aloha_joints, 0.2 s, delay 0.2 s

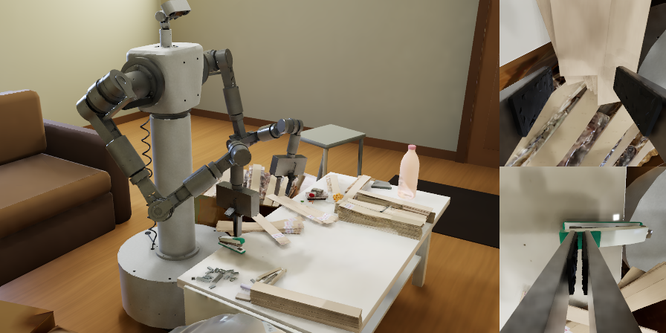R joints 128 -87 -118 -92 22 124 144, 359 -192 77, 0 0 -100, -94 34 -1, 3. L joints -101 -88 120 -105 -19 119 0, 376 316 35, -18 -7 -98, -59 -79 17, 55. Camera 949 -1676 912, -32 88 -34, 94 34 0
[-1.769, -1.533, 2.100, -1.824, -0.325, 2.083, -0.003, 0.59, 2.232, -1.518, -2.057, -1.606, 0.392, 2.157, 2.519, 0.04]

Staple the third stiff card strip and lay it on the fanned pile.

[-1.757, -1.531, 2.103, -1.800, -0.318, 2.046, 0.007, 0.52, 2.224, -1.513, -2.056, -1.607, 0.394, 2.147, 2.517, 0.02]
